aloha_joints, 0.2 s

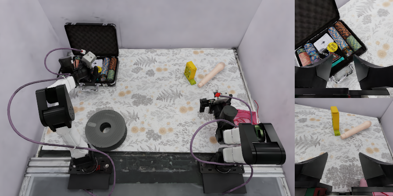R joints 0 77 3 66 -7 -6, 320 -290 95, 98 11 -15, 13 -99 9, 91. L joints 14 108 67 5 41 35, 491 329 118, 75 -49 -44, -60 -79 -15, 61. Camera -181 22 943, 51 1 -86, 0 -100 -2
[0.247, 1.877, 1.166, 0.082, 0.721, 0.610, 0.66, -0.006, 1.351, 0.044, 1.153, -0.119, -0.098, 1.00]

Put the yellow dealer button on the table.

[0.256, 2.051, 1.514, -0.379, 0.825, 0.930, 0.67, -0.006, 1.351, 0.044, 1.153, -0.119, -0.098, 1.00]
